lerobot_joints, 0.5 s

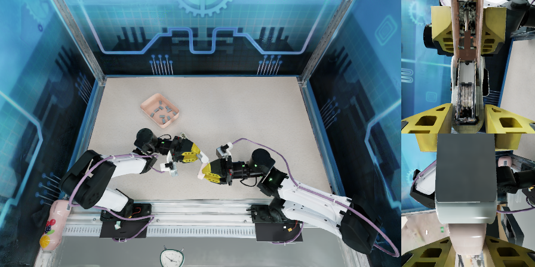R joints 50 49 18 31 -45 96, 87 -13 237, -9 100 -1, -11 -2 -99, 22. L joints -32 83 25 70 71 72, 166 15 226, -23 -97 5, -12 -3 -99, 27. Camera -169 -1 944, 50 1 -86, 1 -100 0
{"right_j1.pos": 49.7, "right_j2.pos": 49.4, "right_j3.pos": 17.6, "right_j4.pos": 30.7, "right_j5.pos": -45.1, "right_j6.pos": 96.0, "right_grip.pos": 23, "left_j1.pos": -32.0, "left_j2.pos": 83.4, "left_j3.pos": 24.6, "left_j4.pos": 70.4, "left_j5.pos": 71.2, "left_j6.pos": 72.2, "left_grip.pos": 29}

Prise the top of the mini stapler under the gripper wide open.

{"right_j1.pos": 48.6, "right_j2.pos": 50.1, "right_j3.pos": 18.8, "right_j4.pos": 31.0, "right_j5.pos": -50.7, "right_j6.pos": 97.0, "right_grip.pos": 17, "left_j1.pos": -32.4, "left_j2.pos": 88.3, "left_j3.pos": 28.0, "left_j4.pos": 79.5, "left_j5.pos": 77.2, "left_j6.pos": 65.3, "left_grip.pos": 0}
